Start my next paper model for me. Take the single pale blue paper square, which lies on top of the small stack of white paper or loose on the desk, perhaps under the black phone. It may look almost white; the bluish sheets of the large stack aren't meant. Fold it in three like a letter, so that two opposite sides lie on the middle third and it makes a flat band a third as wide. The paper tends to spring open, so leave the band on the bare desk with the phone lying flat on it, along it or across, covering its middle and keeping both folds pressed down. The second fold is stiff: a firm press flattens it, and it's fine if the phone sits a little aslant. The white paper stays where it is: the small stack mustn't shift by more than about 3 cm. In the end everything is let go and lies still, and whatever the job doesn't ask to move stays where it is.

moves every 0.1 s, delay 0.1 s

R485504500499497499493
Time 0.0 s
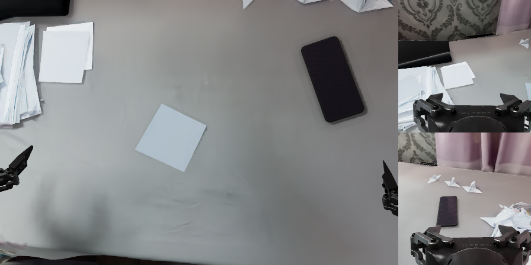C572 R537678281482558579598501522103e530631134 L374679293523558578595504469104e380645148

R470507500498493498492
R463507501498491499494
R464507501498492498490e524492506
R464508501498492498492e527492508
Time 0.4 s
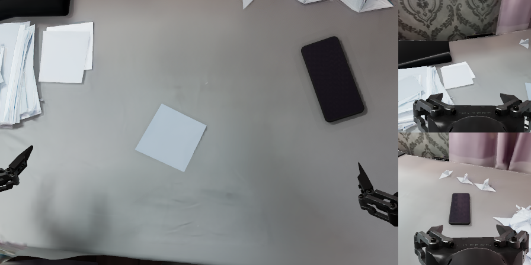C572 R527681281477561576595499530095e534630135 L374679293523558578595504469104e380645148

R462508499497491499494
R464508500497492498491
R463506501498492498492
R463506501498492498494e525503519
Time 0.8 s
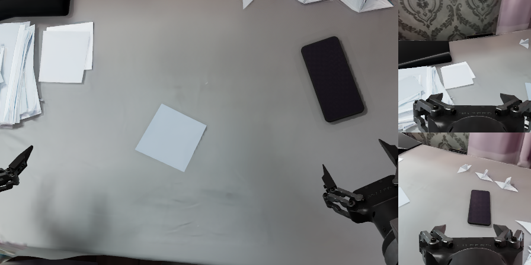C572 R512685281470565570591498541084e543630139 L374679293523558578595504469104e380645148

R464506501498492498491e528504523
R462507500498491499492
R464507501498491499494
R465507502498492498491
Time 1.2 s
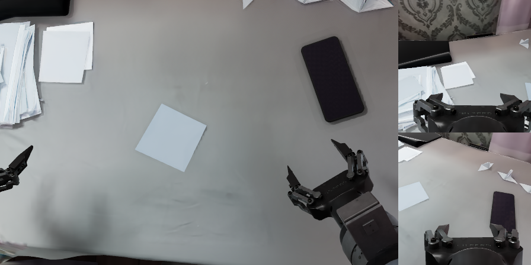C572 R496689282463569563585498552074e556633151 L374679293523558578595504469104e380645148

R465507502499492498492e544499549
R464508500498491498494
R466510499497491497490
R465509500498491497492
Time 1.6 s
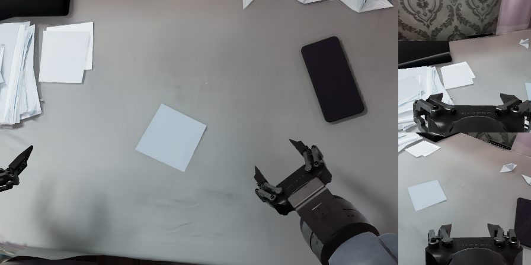C572 R483692282459571557580498560065e569633169 L374679293523558578595504469104e380645148

R466509500499491497494
R467508502498491498491
R466508502498491498492e508498577
R468508503499492497494e501499574
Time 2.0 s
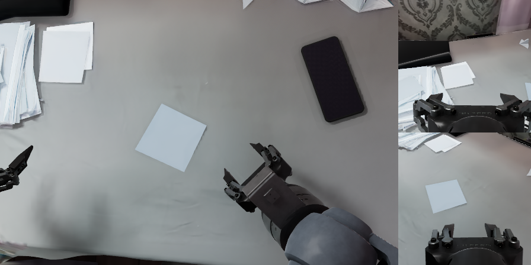C572 R467696282454575548571498571053e579633201 L374679293523558578595504469104e380645148

R467508503499492497490
R465507504499491497492
R466508503499492497494e483499563
R468508505499492497491
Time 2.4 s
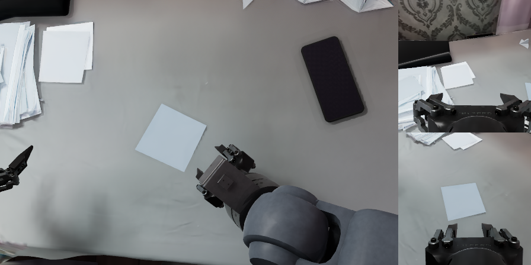C572 R455699282452578541563498577044e577633225 L374679293523558578595504469104e380645148

R467508504498492498492
R470507505499493498494
R481505503500495498500
R485505502499496499492e486493527
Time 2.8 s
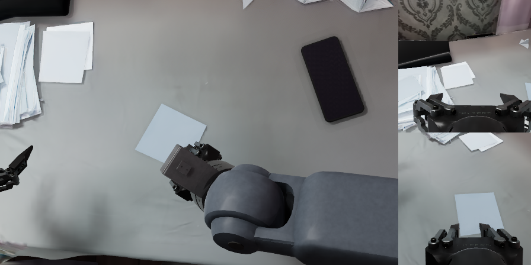C572 R441702283450580534554499584036e568633246 L374679293523558578595504469104e380645148

R485505501499496499492e486492526
R485504503500496499494
R488503502
R490503501499498499500e488491520
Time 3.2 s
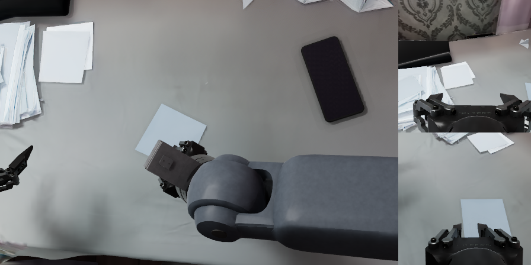C572 R435704284449581530550499586029e563631255 L374679293523558578595504469104e380645148

R492502500e489485523
R494501504501498499500
R494502501
R493502501499498499500
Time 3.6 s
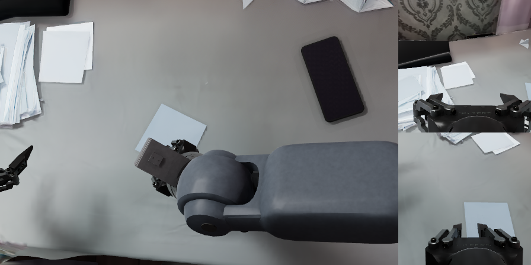C572 R433705284449581529549500587028e560628261 L374679293523558578595504469104e380645148

R494502500e489483520
R495501502e491477522
R499500503
hold
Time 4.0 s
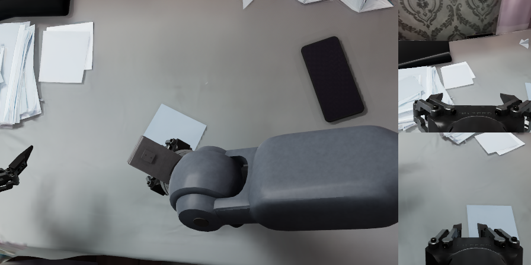C572 R431705284450582527547500588028e557624266 L374679293523558578595504469104e380645148

hold
hold
R500503501
R500505501
R499507500500499500500e494486512
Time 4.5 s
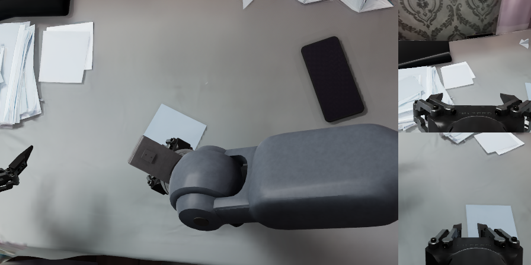C572 R431706285450582527547500588028e556622268 L374679293523558578595504469104e380645148

R499505499e492481515
R501504502
R500505502
R499507500e493489509
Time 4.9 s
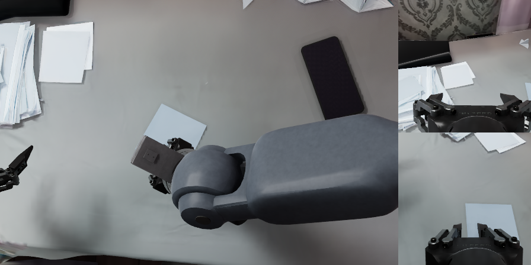C572 R431708285450582527547500588028e554618272 L374679293523558578595504469104e380645148

R499507500e492487511
R501506502
R500505501500499500500
R500505499
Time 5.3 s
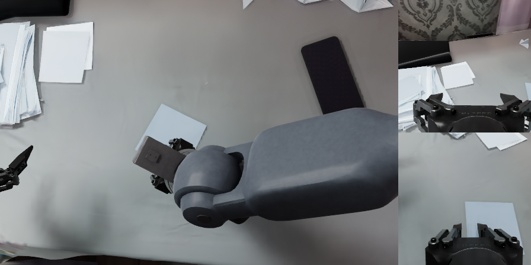C572 R430711285449582526546500589028e552615274 L374679293523558578595504469104e380645148

R500506500e494493506
R500507499e493493507
R500506500
R500500500
